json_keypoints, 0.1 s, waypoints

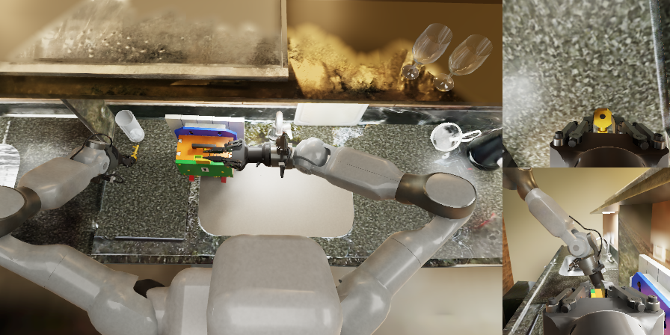R 418 119 280, 3 99 -14, 100 -4 -1, 18. L 498 432 16, 33 -9 -94, 27 96 0, 27. Camera 50 -5 1217, 33 -1 -94, 1 -100 1
{"right": {"points": [414.3, 0.1, 296.3, 399.4, 119.6, 279.8, 437.2, 118.2, 279.2]}, "left": {"points": [458.2, 443.4, 128.3, 504.5, 454.9, 15.6, 491.7, 409.3, 15.7]}}

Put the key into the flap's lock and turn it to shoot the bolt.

{"right": {"points": [414.3, 0.4, 295.5, 398.6, 119.8, 279.6, 437.1, 118.6, 278.5]}, "left": {"points": [459.4, 443.0, 149.3, 503.0, 448.8, 36.2, 493.8, 414.6, 36.5]}}
